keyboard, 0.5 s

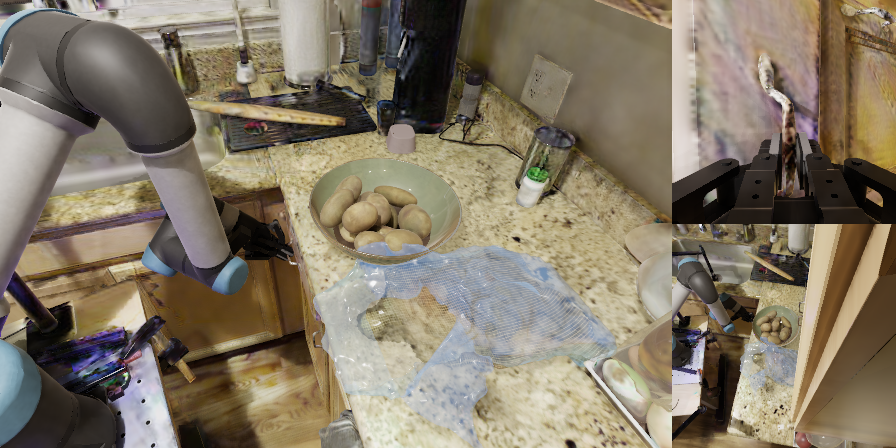R -126 725 638, 73 68 4, -66 72 -20, 10. Camera 606, 0 70 71, 100 0 0

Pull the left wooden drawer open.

> a26 s8 k1 j3 x10
